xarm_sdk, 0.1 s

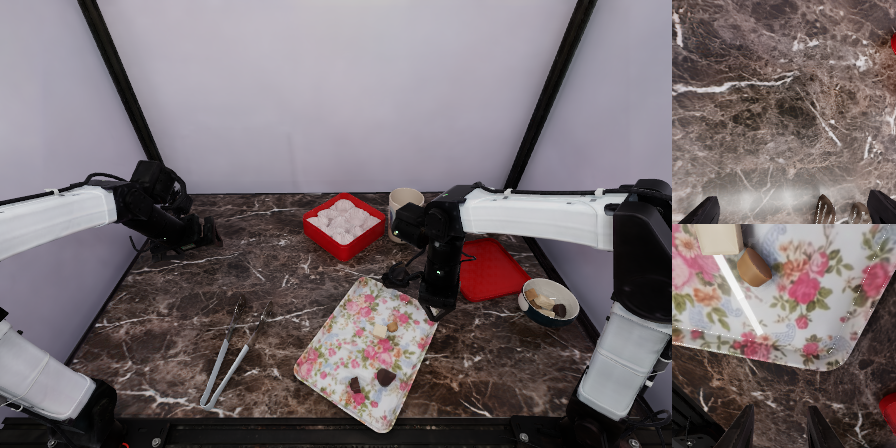R 215 -198 88, -10 -6 -99, 93 -37 -7, 36. L 352 319 133, 41 -22 -89, 11 -95 28, 95. Camera -171 -3 652, 76 1 -65, 0 -100 -1
right.set_servo_cartesian([214.5, -197.6, 88.5, -175.9, 5.4, 68.5])
right.set_gripper_position(322)
left.set_servo_cartesian([351.6, 318.9, 133.0, 162.3, -21.5, 13.4])
left.set_gripper_position(850)

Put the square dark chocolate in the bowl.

right.set_servo_cartesian([184.3, -116.4, 93.3, -179.3, 0.4, 81.9])
right.set_gripper_position(327)
left.set_servo_cartesian([351.8, 318.7, 133.3, 162.2, -21.6, 13.3])
